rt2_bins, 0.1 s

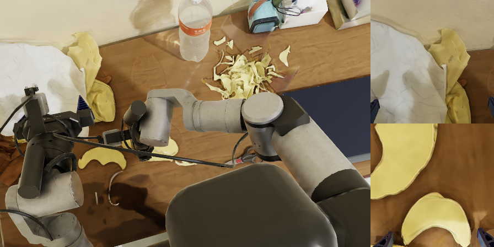R 344 107 14, 4 38 -92, 99 -10 0, 78. L 439 226 278, 80 -11 -59, -14 -99 0, 103. Camera 141 19 1183, 17 -6 -98, -33 -94 0

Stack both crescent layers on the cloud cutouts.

0 128 128 127 128 128 128 64 128 128 128 128 128 128 0
